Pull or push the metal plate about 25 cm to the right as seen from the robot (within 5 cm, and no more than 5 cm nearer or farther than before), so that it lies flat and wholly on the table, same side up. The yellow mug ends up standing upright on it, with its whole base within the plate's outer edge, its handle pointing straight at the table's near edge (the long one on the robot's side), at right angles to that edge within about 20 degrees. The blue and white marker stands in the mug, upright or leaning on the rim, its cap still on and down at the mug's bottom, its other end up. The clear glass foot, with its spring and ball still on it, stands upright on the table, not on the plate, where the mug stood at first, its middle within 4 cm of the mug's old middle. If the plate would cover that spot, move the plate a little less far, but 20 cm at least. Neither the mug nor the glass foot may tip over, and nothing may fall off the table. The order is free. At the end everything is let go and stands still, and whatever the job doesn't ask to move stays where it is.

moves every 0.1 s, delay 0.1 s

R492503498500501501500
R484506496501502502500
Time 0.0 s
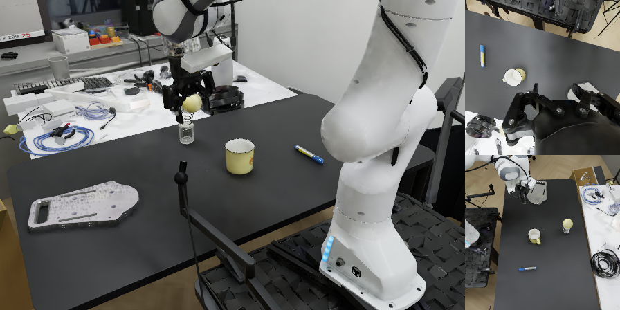C530 R484608483515599496430508429088e561493418

R460515489502506504492
R439523484503509506492
R419531479504511507488
R408535478504513508493
R403538480504513508488
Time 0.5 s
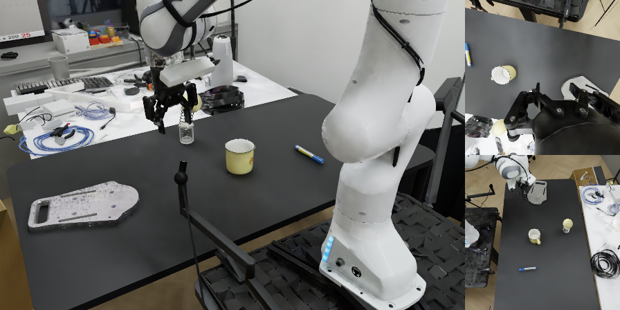C530 R468614477509600499425506434075e555495422

R401539482504514508493
R400539483504514508488
R399539484504515508493
R398539483504515509488
R398539484504515509494
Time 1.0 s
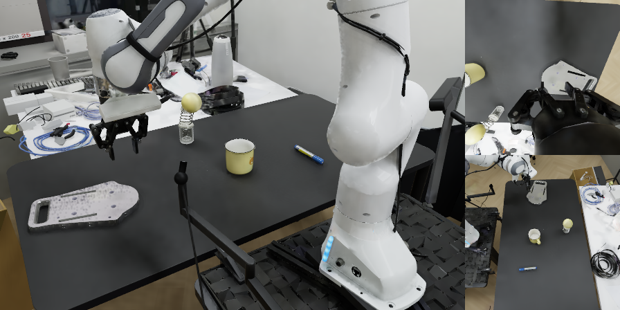C530 R435627467499600504415501447058e537504433

R398539486504514509487
R398540486505514509492
R397540487505514509487
R397540487506514509493
R405543489505512508493
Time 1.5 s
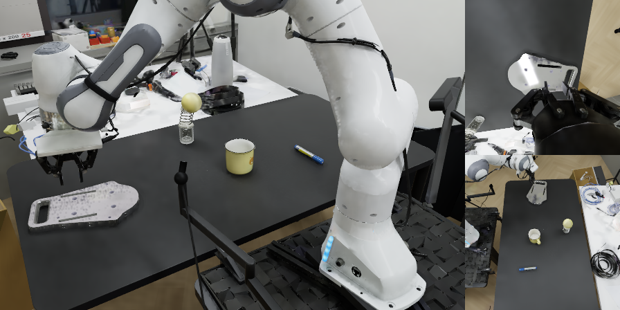C530 R402640458489599509408494461040e515522436

R414546492505510506500
R435542498504507503500
R452536503504505501500
R469522508503504501500
R480509510503503500500
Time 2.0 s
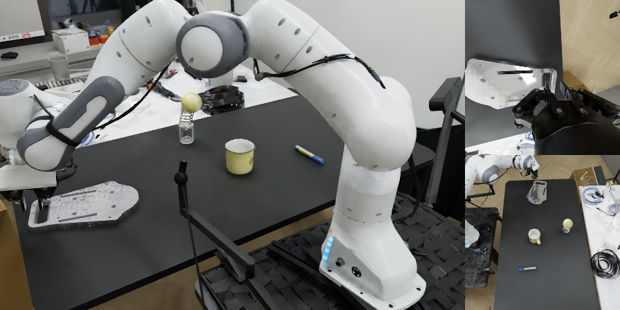C530 R379656452484598512406489469035e500545432

R488501510503502500500
R492496508503502499500
R495496506503502499500
R496497505503501499500
R497499503
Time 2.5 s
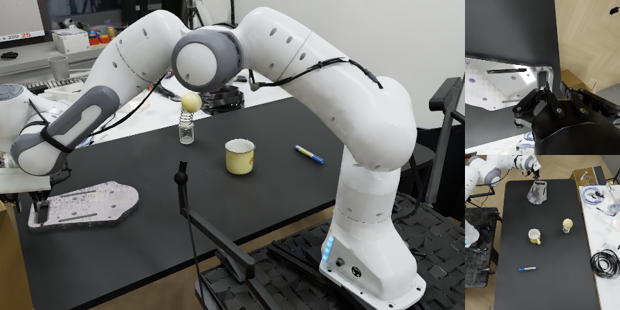C530 R375657454484598514405489470035e497551431

R498501502
R500502502
hold
hold
hold
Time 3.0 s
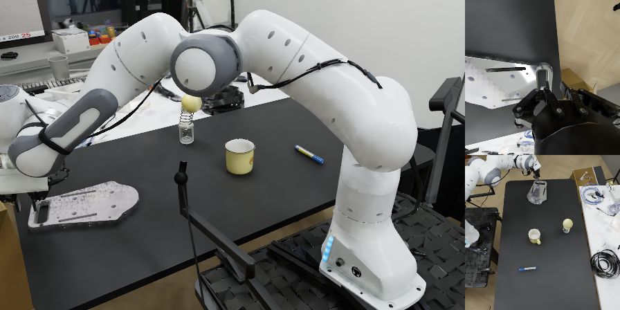C530 R375657454484597516405489470035e497552431

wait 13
R501502499
R501504499
R502507499
R502510499
R502512499
R501513499
R500515500
R499514500
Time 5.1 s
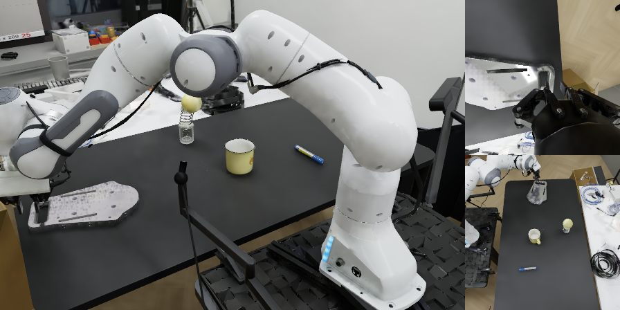C530 R376659454485598516405490470035e497552431

R498515500
R498515501
R497514501
R497515502
R496515502
